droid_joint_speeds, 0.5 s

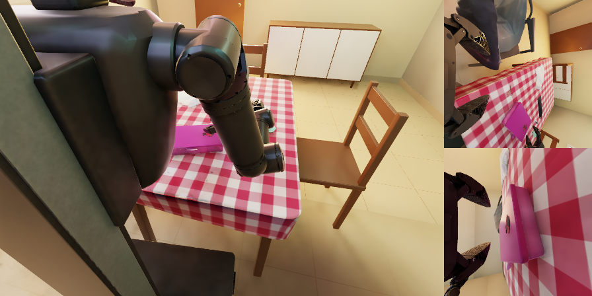R joints -13 -18 2 -84 -173 -6 -80, 460 -113 94, 16 89 -43, -98 18 0, 85. L joints 33 7 59 -140 1 45 -78, 267 429 202, 74 -35 -57, -40 -91 4, 92. Camera -355 -292 631, 77 10 -63, 13 -99 0

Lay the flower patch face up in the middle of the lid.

[0.00, 0.00, -0.02, -0.03, -0.01, -0.03, -0.02, 0.07, 0.00, 0.00, 0.00, 0.00, 0.00, 0.00, 0.00, 0.00]
